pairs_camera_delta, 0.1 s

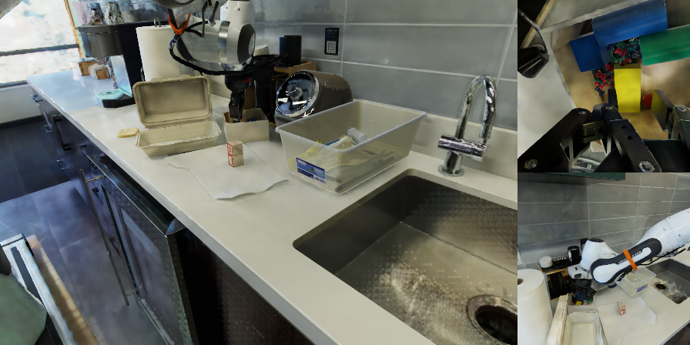R -65 -168 1022, -3 74 67, -14 66 -74, 38. Camera 370, -5 -89 -46

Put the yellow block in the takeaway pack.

position x=-9 y=+6 z=+7 rotation rx=+2.4 ry=-2.3 rz=-2.4 grip=-1
